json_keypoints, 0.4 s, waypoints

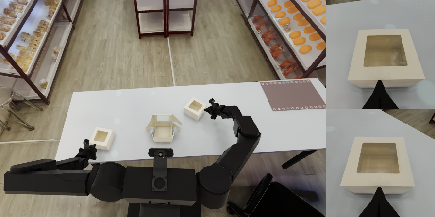R 598 -278 92, 45 69 -56, 84 -55 0, 0. L 300 447 90, 83 -11 -54, -14 -99 -1, 0. Camera -176 -31 1240, 56 4 -83, 4 -100 -2
{"right": {"points": [544.0, -361.0, 159.4, 589.9, -272.2, 92.2, 606.6, -283.2, 92.3]}, "left": {"points": [200.4, 460.5, 154.8, 298.9, 437.0, 89.6, 301.8, 456.8, 89.9]}}

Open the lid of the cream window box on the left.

{"right": {"points": [536.6, -372.8, 151.8, 583.4, -283.0, 86.5, 600.1, -294.0, 86.4]}, "left": {"points": [190.6, 456.4, 144.7, 289.6, 431.1, 81.0, 292.6, 450.9, 81.0]}}
